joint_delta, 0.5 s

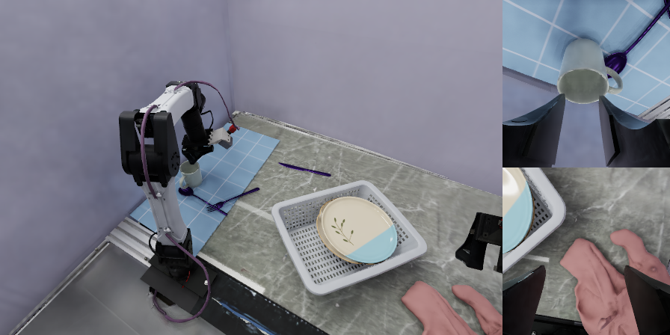R joints -9 64 70 -57 -12 -15, 267 -319 233, 65 11 -76, 18 -98 1, 86. L joints 25 104 92 -78 6 87, 296 461 135, 5 -9 -99, -88 -47 0, 37. Camera -120 6 703, 60 33 -73, 48 -88 -1

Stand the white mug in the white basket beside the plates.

R500500500500500500501 L528555551490496584501
